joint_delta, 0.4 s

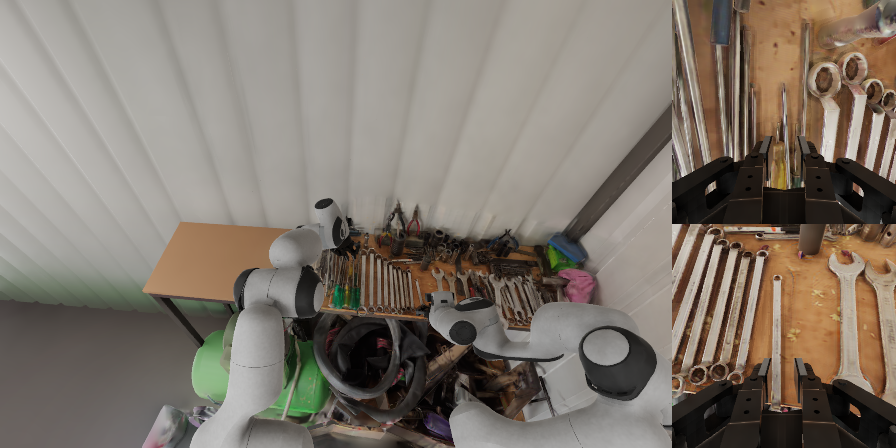R joints -72 40 60 -141 -145 156 61, 508 -240 50, 62 5 -78, 12 -99 3, 20. L joints 1 50 -14 -82 -12 132 -44, 715 66 53, -1 -33 -94, -2 -94 33, 22. Camera -63 76 1146, 66 5 -75, 8 -100 1

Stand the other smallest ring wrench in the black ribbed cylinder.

R488538504506472492506499 L500496500495500499500499
